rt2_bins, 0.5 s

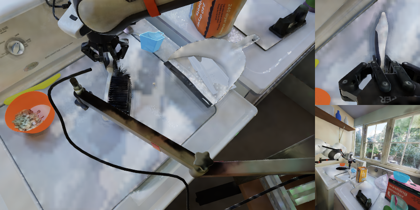R 589 -493 21, 0 8 -100, -99 16 1, 23. Camera 566 -62 533, -13 -44 -89, -96 28 0

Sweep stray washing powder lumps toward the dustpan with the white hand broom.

0 128 128 128 128 128 128 97
